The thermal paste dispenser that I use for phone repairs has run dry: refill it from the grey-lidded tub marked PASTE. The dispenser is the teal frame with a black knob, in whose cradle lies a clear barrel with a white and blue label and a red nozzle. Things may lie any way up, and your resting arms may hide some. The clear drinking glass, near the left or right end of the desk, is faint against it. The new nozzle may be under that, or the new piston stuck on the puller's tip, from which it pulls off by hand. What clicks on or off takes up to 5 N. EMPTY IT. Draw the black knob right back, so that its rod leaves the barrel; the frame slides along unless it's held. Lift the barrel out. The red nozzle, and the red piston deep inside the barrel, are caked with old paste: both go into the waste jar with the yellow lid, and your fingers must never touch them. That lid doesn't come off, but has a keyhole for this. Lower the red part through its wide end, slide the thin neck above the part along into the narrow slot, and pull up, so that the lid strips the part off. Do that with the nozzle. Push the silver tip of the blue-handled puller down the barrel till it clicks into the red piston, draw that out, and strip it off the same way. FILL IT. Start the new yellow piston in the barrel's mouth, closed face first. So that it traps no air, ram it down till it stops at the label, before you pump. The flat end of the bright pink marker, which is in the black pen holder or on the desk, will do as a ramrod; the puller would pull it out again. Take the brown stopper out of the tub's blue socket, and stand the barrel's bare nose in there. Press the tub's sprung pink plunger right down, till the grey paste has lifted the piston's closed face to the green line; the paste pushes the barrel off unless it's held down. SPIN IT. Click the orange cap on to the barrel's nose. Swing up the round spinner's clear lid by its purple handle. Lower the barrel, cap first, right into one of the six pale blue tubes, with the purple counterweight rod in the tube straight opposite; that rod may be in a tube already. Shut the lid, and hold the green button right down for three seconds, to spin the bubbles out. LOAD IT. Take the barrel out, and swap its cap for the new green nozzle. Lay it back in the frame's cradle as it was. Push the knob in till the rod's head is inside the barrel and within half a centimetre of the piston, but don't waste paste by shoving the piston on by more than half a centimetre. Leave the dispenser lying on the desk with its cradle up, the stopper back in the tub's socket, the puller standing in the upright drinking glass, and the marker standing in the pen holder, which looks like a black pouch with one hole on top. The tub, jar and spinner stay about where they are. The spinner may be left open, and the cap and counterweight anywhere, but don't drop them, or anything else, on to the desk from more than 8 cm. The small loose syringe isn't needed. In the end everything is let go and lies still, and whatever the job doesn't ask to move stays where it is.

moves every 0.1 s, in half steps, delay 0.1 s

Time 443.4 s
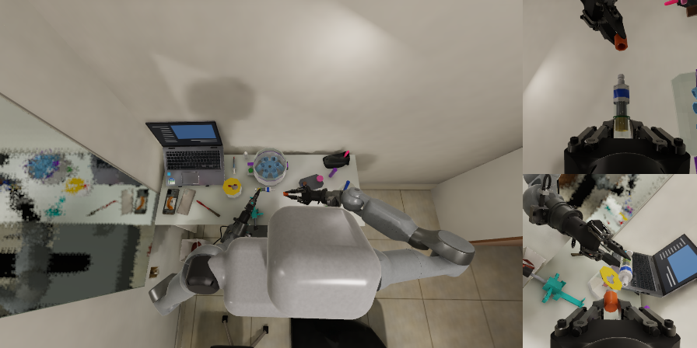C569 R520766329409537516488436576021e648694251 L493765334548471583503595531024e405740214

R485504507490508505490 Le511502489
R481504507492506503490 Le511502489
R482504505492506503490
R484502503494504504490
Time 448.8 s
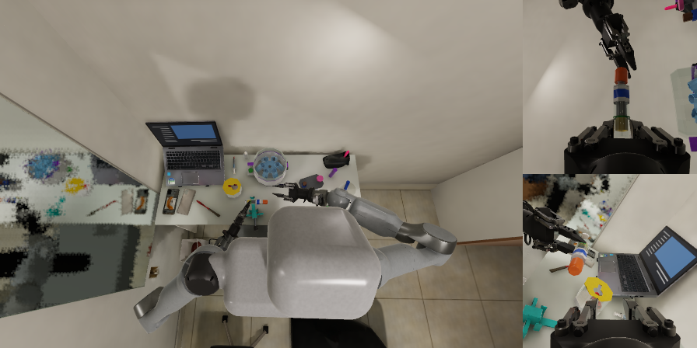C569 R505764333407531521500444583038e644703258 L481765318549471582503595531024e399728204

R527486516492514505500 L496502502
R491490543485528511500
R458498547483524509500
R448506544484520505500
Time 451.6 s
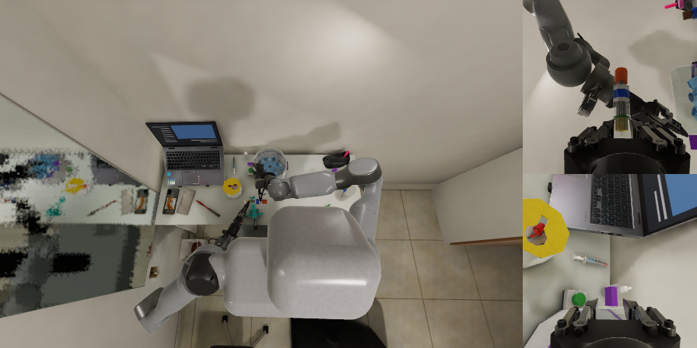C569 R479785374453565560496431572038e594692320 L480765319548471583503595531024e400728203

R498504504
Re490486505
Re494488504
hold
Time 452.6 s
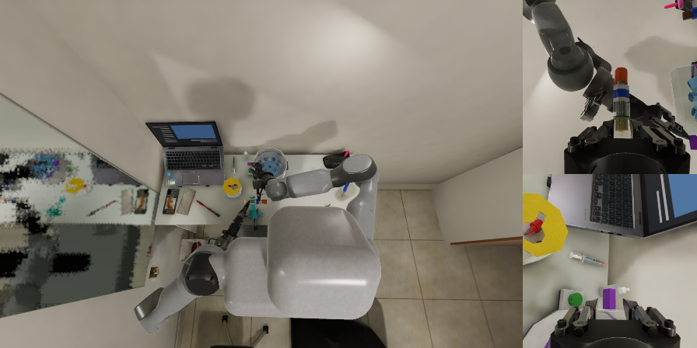C569 R478786377455564562494429570038e588689322 L480765319548471583503595531024e400728203

R480530522e453484514
R482526529
R482526531
R489518515500500500487
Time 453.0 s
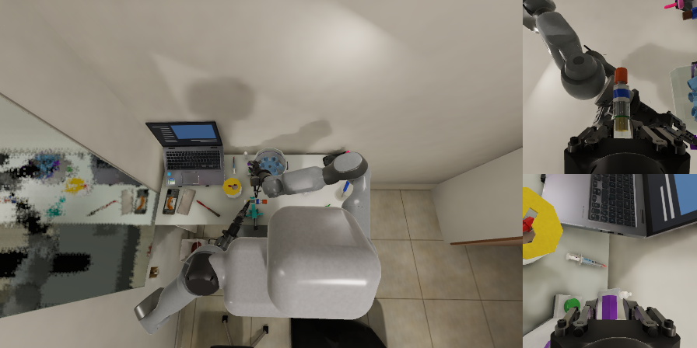C569 R474791382455564562494429570038e581688324 L480765319548471583503595531024e400728203

R496510502500500500487e488496503
R498504496500500500491e494494502
hold
hold
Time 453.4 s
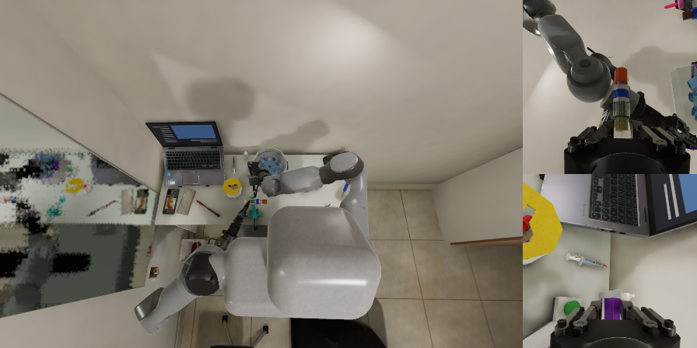C569 R473793382455565561494429570026e579689325 L480765319548471583503595531024e400728203

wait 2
R502490502502500504500
R504480502503502508500
R512466503505504514500
R516452503506506521500e539490493
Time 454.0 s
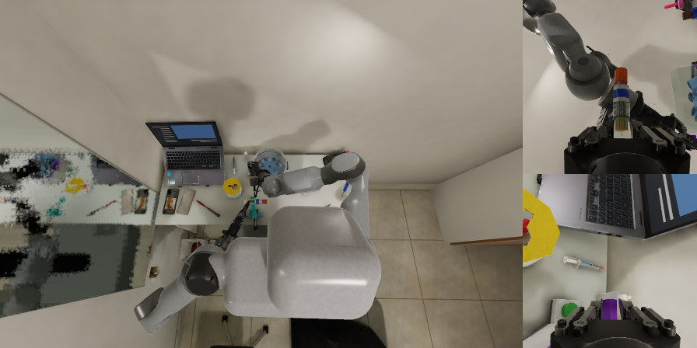C569 R473791382452562562497428569026e581689324 L480765319548471583503595531024e400728203

R523438508510510527500e551492488
R529428510512510529500
R539426513511512533500
R547424516511516535500
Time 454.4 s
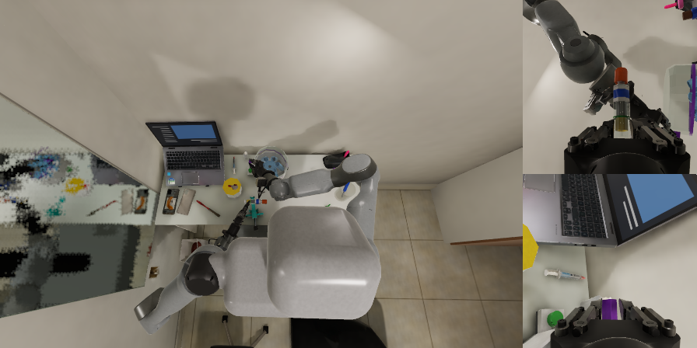C569 R477778382445548568515425565026e591689322 L480765319548471583503595531024e400728203

R555428518509518535500
R559434519509518533500
R567438519507518533500
R571446518505518533500
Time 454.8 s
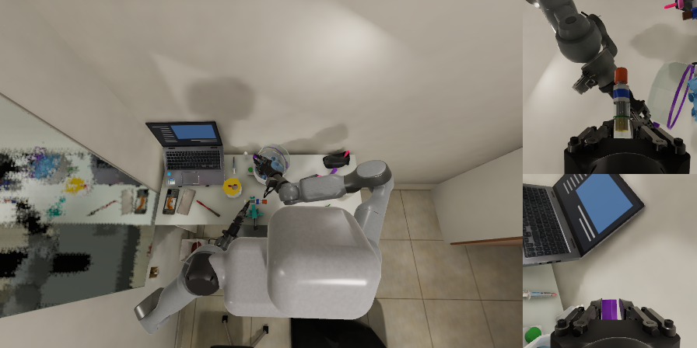C569 R485764383442529576539428558026e603692316 L480765319548471583503595531024e400728203

R579450520503520532500
R581456520503522532500
R585464517501522532500e556526450
R585470513500520530500e554524448
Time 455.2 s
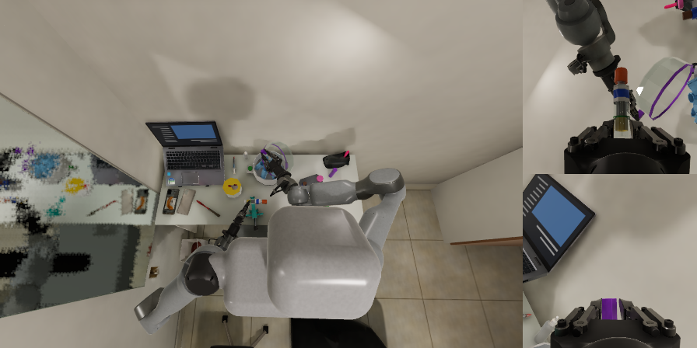C569 R496754385445515582559438551026e613694310 L480765319548471583503595531024e400728203

R563484513499516518500
R563486513499516518500
R569478510498516528500
R556486508499512518500
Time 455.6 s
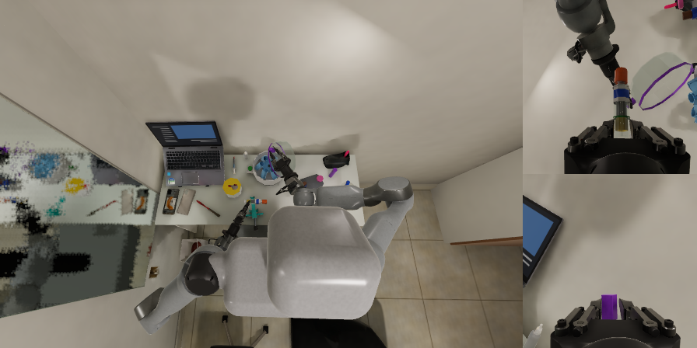C569 R508749386451507587574450545026e620698302 L480765319548471583503595531024e400728203

R561490509499514518500
R568486507498516528500
R558492507496512520500
R552498508497510514500
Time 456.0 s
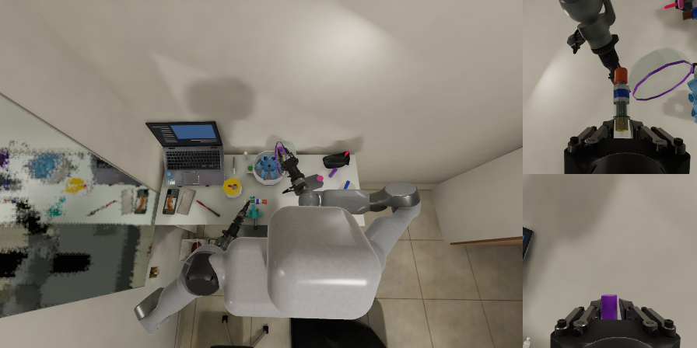C569 R520746386459500591586467539026e626699296 L480765319548471583503595531024e400728203

R550498506497510516500
R550500506497512516500
R542500505497510512500
R534502505497506510500
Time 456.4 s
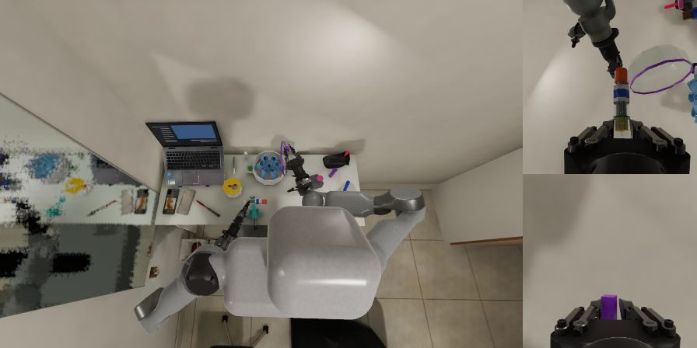C569 R528745387464497593591477535026e629699292 L480765319548471583503595531024e400728203

R530502504497506510500
R528502504498506506500
R524504502498506506500
R522502502498504506500
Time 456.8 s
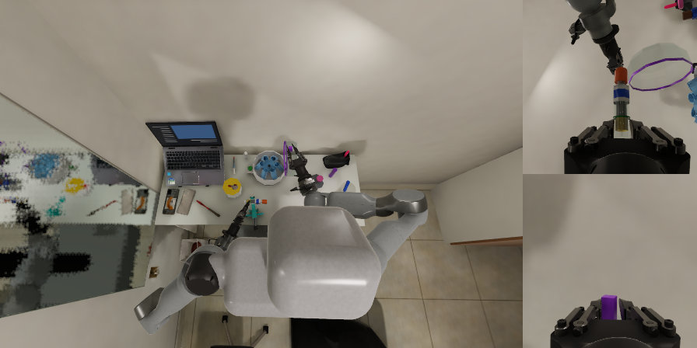C569 R532745387466497594593483533026e631699290 L480765319548471583503595531024e400728203

R520504502498504506500
R522502504498504506500e509508483
R518502503e507508485
R516504501
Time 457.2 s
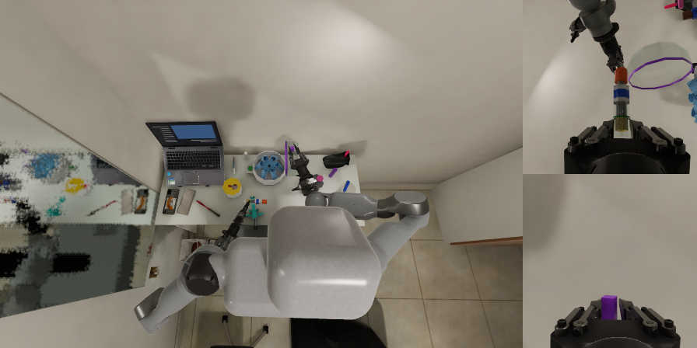C569 R534746387467497594594487532026e632700289 L480765319548471583503595531024e400728203

R510504501
R508502501
R508502501
R508504501
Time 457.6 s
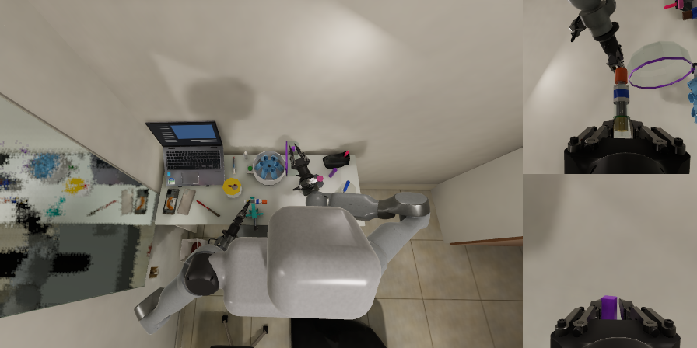C569 R535746387468497595594487531026e632700288 L480765319548471583503595531024e400728203

R506502500
R504502500
hold
hold
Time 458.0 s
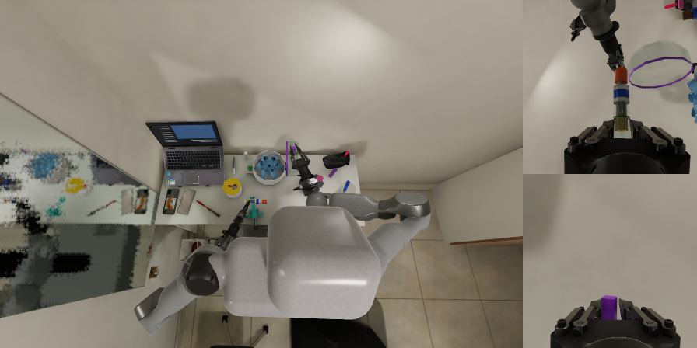C569 R536746387468497595594487531026e632700287 L480765319548471583503595531024e400728203

hold
R505502490
R508500479
R509500465500500500510
R509500457500500500510
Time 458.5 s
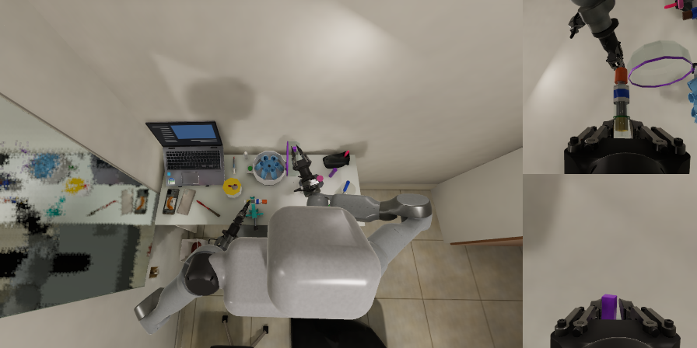C569 R538746385469497595595487530027e634699286 L480765319548471583503595531024e400728203

R518498451496500500507
R526494450492500501500
R549490468482504499500
R566488483472508498500
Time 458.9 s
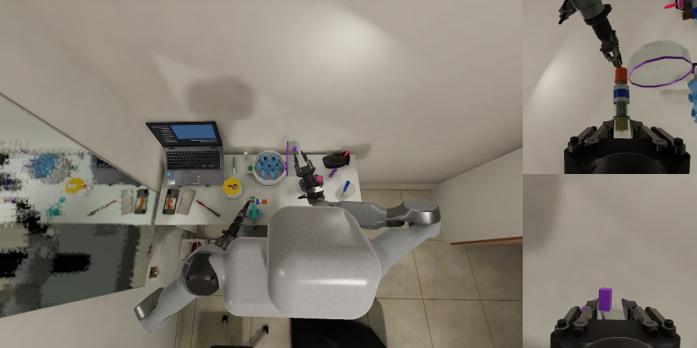C569 R543746376471502596595489529035e638697279 L480765319548471583503595531024e400728203

R550474496482506499500
R550482498484506499500
R561504495476508498500
R550496498484506499500
